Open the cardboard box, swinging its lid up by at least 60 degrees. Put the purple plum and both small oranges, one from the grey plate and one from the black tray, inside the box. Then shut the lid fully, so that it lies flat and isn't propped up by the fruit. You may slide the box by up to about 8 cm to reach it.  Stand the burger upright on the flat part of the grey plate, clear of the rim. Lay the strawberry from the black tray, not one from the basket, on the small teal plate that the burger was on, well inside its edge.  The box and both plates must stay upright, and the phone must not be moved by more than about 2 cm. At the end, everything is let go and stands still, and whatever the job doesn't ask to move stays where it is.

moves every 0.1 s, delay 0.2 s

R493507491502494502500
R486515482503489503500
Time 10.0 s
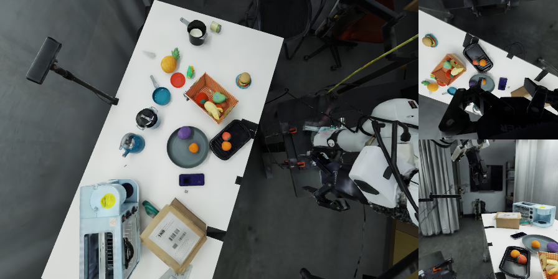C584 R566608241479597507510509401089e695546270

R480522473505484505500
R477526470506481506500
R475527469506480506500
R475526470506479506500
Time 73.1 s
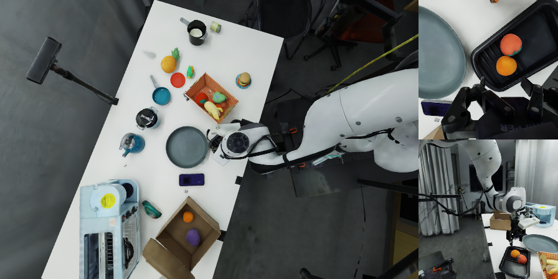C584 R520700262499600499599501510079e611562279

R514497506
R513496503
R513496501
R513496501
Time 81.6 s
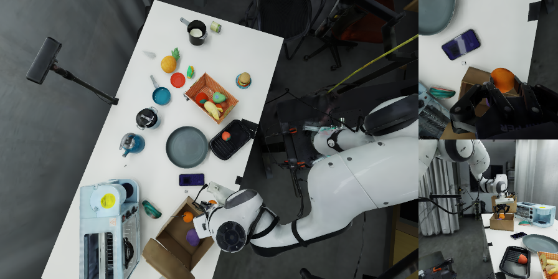C584 R501676190489598485591504458046e605569256

R475509455500513502490
R475510455500513502490
R474510455500513502490
R474510455501513502490
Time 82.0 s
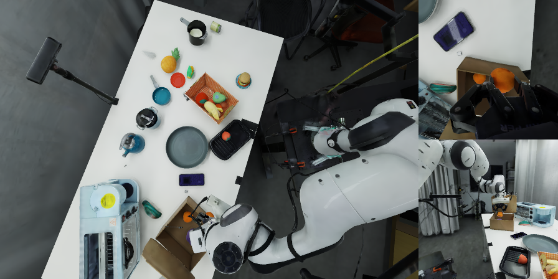C584 R497676177487598483585503448046e601575249

R473517457501512503490
R474523459501512503490
R476536470501509503490
R478547480502507502490
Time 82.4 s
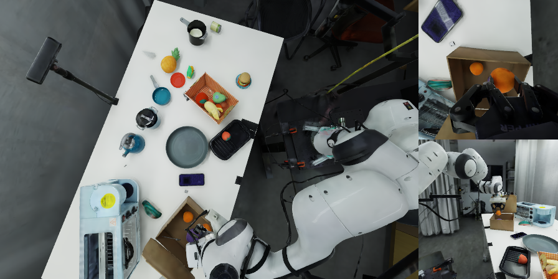C584 R493676163485597482580501439046e598584241

R481554490503505502490
R482556494503504502490
R483553495502503503490
R484547494502502504490
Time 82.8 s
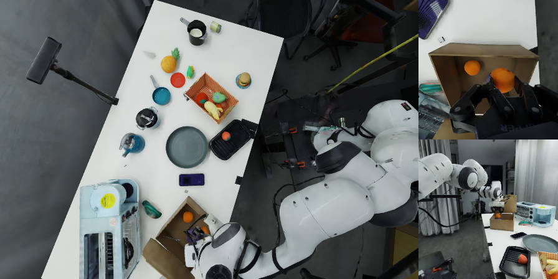C584 R490688157485597483577501436046e595596236

R485539494502502504490
R486533494502502504490
R487527494502501505490
R488524495502501505490
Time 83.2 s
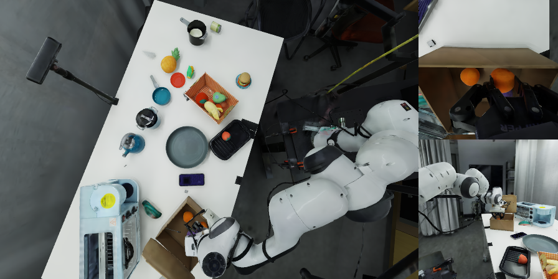C584 R489700157486597483576500435046e593606234

R489521496502501505490
R490519497502501504490
R491516497502501504490
R491516497503501504490
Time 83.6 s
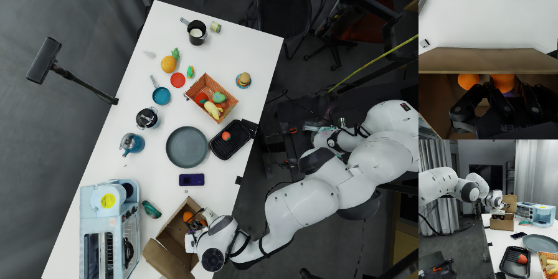C584 R488706156485597483576500434046e593611232

R492516497503500504490
R493516497503500504490
R494514498503500504490
R494512499503500504490
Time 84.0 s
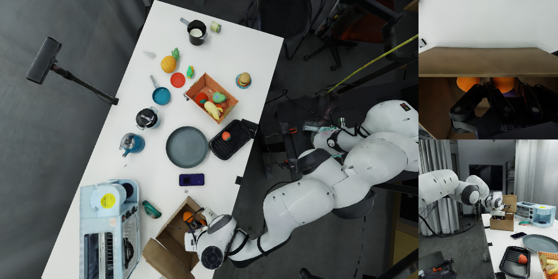C584 R487708156485597482575500434046e593615232

R494510500503500504490
R494508500503500504490
R494508500503500504523
R494509499503500504523
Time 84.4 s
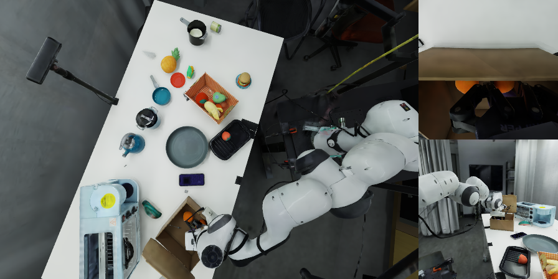C584 R487709155485597482575500434046e593616231

R495508498502501503523
R496506498501501502516
R497503499500501501507
R498501500
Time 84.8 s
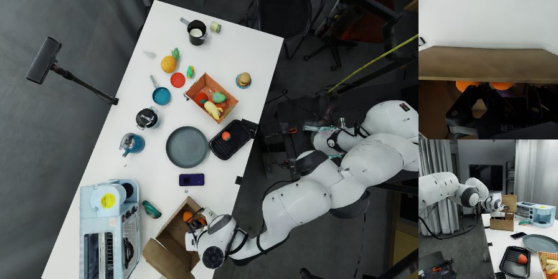C584 R486711155482597485576504435069e593618230

R499499501
R500498501
hold
hold
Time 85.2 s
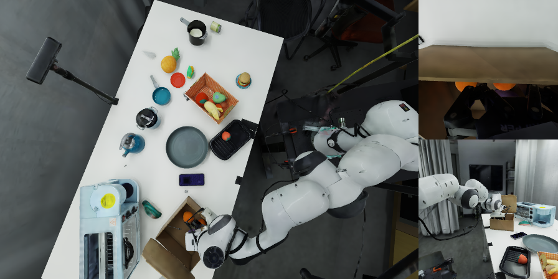C584 R485712155481597485575504434069e593620230

R502500501
R502500501
R502500501
R502500501
R502500501
R502483501
R502465501
R502442501
R505426502
R509423503500501497500
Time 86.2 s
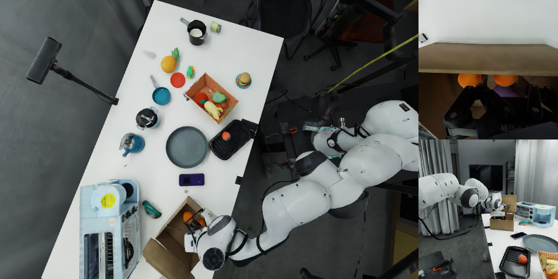C584 R483708155480597484575505434069e593618230

R512426503500502496500
R513440502495508494500
R514452501491514493500
R513461501488518492500
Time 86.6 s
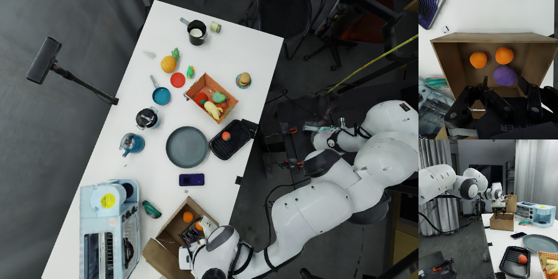C584 R481683154478596483573505432069e594605232

R512464501486520492500
R511463499485521492500
R510462497485521493500
R511460496485521493500
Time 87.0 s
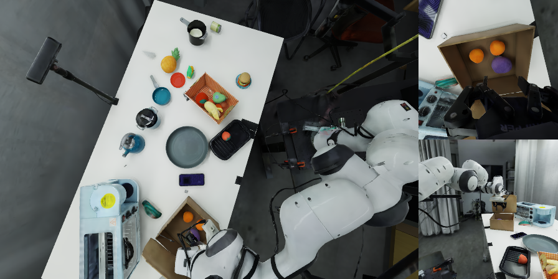C584 R482672154479595476560493420069e595597235

R511460496485521494500
R511459496485521494500
R511460497485521494500
R511460498484522493500
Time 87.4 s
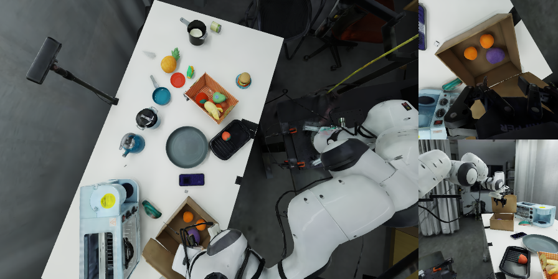C584 R481661153477592467540478411069e597590238

R510460498484522493500
R510461498485521493500
R509462497485521494500
R506465494485521494500
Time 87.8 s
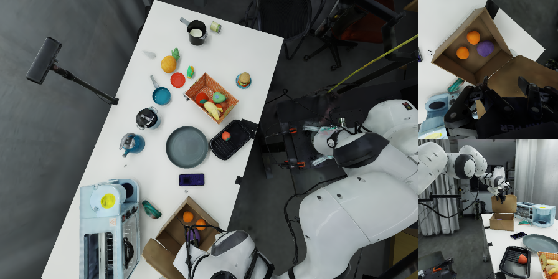C584 R481649151472587459517462409069e600582240

R504468492485522494500
R499473489485522494500
R496476485485522494500
R495483485488518495500
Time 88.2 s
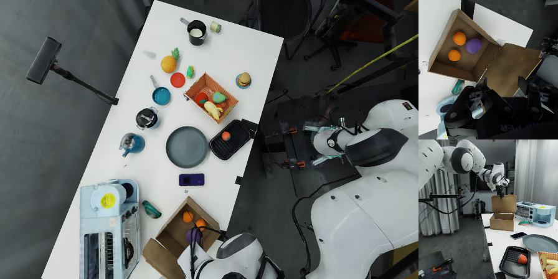C584 R480638149466581452495448415069e602578241

R495488487491514496500
R495491489493510498500
R493492490494508498500
R493493490494507499500
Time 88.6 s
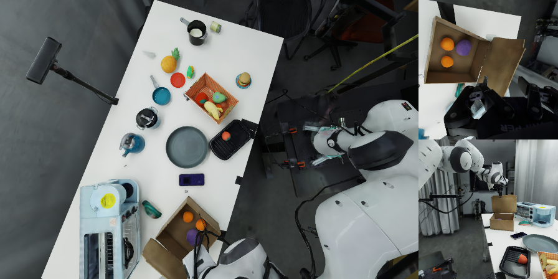C584 R478634145461578450478440423069e603577240

R492493489494507499500
R491495489494506499500
R493497490496504499500
R494499492497502500500
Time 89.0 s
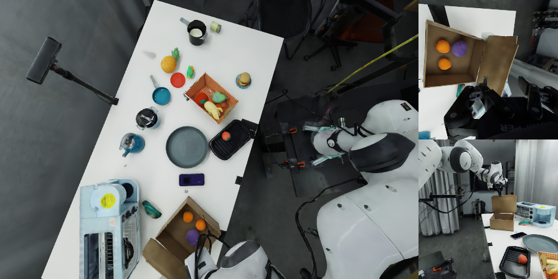C584 R477632144459576450472437428069e604577239

R495499493
R496499493
R496499494
R496499494
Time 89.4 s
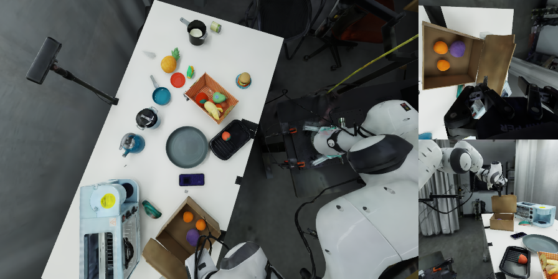C584 R477632143458575450470436429069e604578238

R497499494
R497500496
R498500498
hold
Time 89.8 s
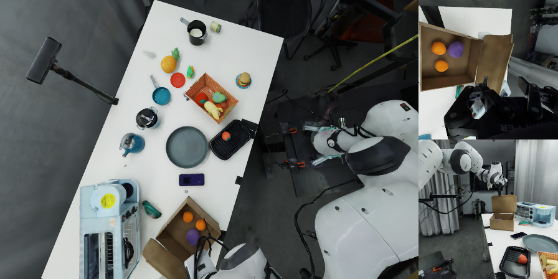C584 R476632142458575449470435430069e603579237

hold
hold
hold
hold
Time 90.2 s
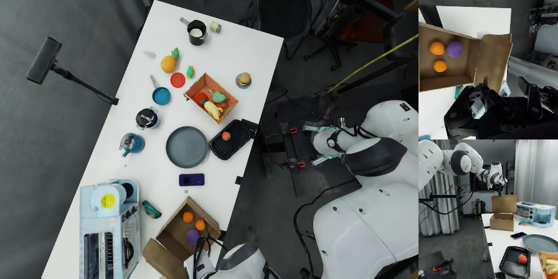C584 R475632141457574449470435431069e603581237

hold
R496509494
R491519488
R487525484500500499495
R485529481500500499495
R486524485500500500495
R488516489
R491508494501500500485
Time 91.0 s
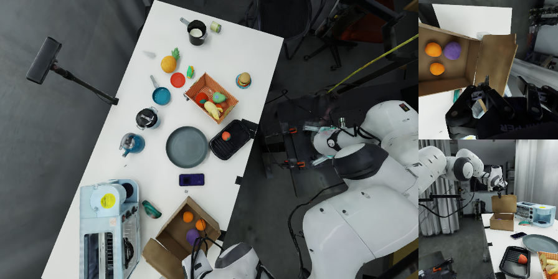C584 R473638137458574448470434431063e600587234

R494501498501500499485
R496499500502500499477
R498499502502501499488
R506506511502501499490
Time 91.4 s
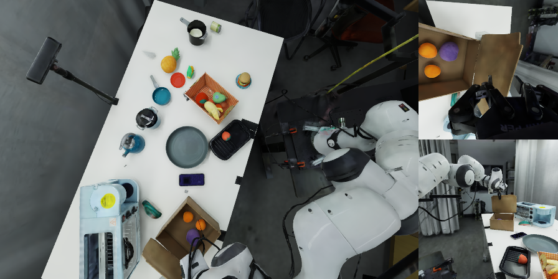C584 R471641135458573447470433431050e598593232

R515512521503501498500
R524517531503501498500
R532518538504500497500
R540519541504499497500
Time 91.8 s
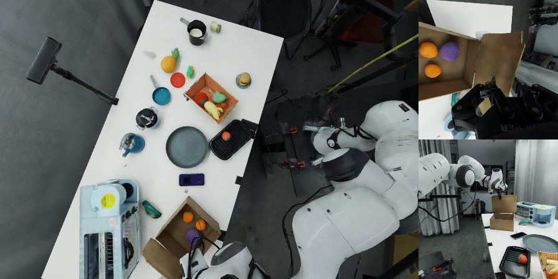C584 R471643136457574448470434431039e599592232

R545520540504499496500
R546524538504499496500
R546528535504499496500
R543532532503499497500
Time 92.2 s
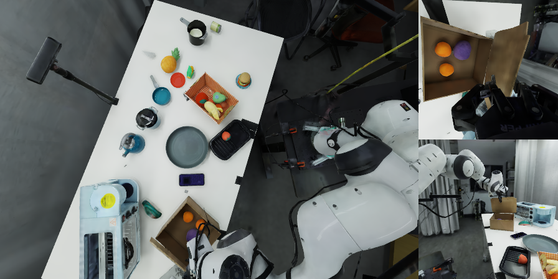C584 R475650145457576450468436430039e601583237

R541534530502499498500
R538536528
R536536526
R532536522
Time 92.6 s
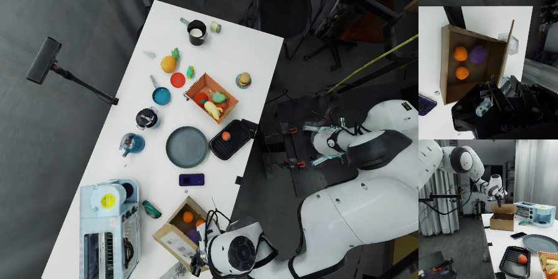C584 R483661153459578452466439429039e603578241

R530536519501499499500
R526537516
R523538512
R522531512
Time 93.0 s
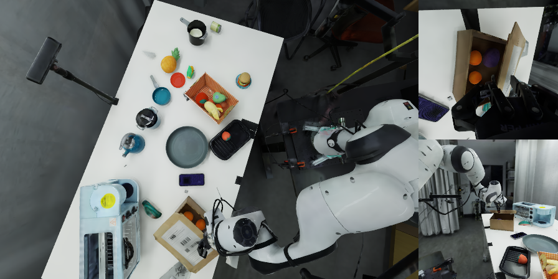C584 R489675160460579454465440428039e601577244

R522524513
R525512518
R529504522
R532487525500498500508
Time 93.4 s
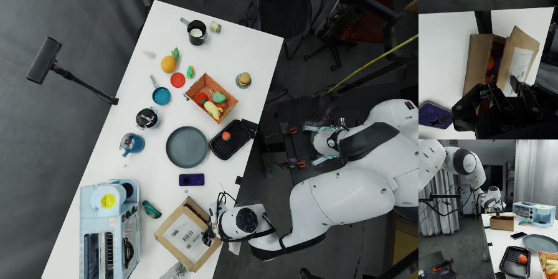C584 R492684163460579454464440428039e600579246

R535473528501498500508
R538450530501498500521
R542434531501498500514
R539447525502497500512
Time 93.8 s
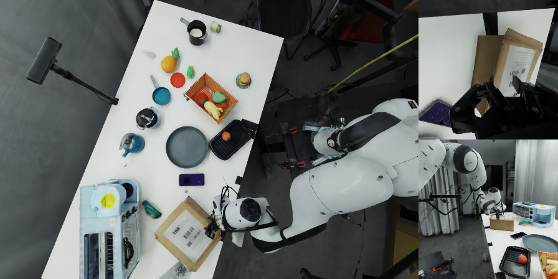C584 R496683169460578453464439429048e601575251

R536467519503497499500
R531488513504497499500
R526499508503497499500
R521502505503497499500
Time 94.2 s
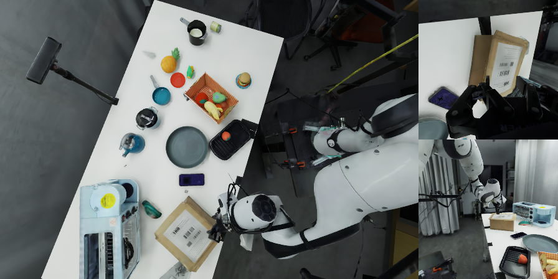C584 R500668174458577452465438430061e608565257

R518500505502498499500
R514498504
R510496503
R506497502
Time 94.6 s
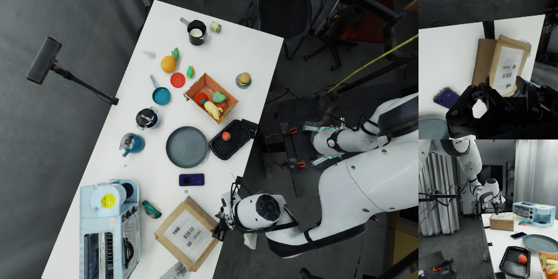C584 R504669175460578453465439429061e610563258

R503498501
hold
R499501499
R498502499
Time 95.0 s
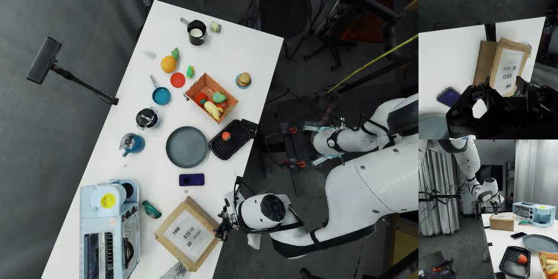C584 R506668176460579453466440428061e612561258

R498502499
R498502499
R498501498
R498501498
R498501498
R497501498
R499501512501499499500
R501501527502499498500
R502501540503499498500
R505500548504499498500
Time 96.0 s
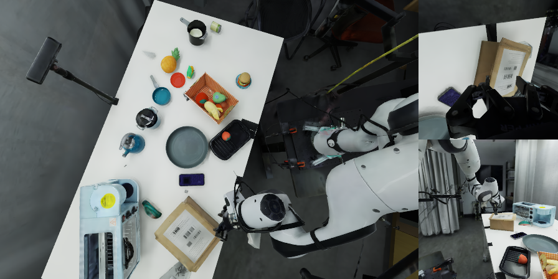C584 R506668177461579453466440427061e612561259

R509499551504499498506
R513497550505499498506
R515496549505499497508
R516496549505499497500
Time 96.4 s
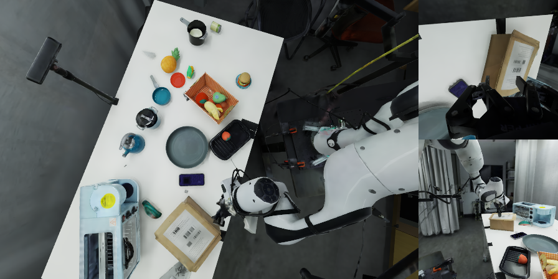C584 R505670190463581455465443426065e613559265

R515496549505499498500
R515497549506499498500
R515497550506499498500
R514497549506499498500
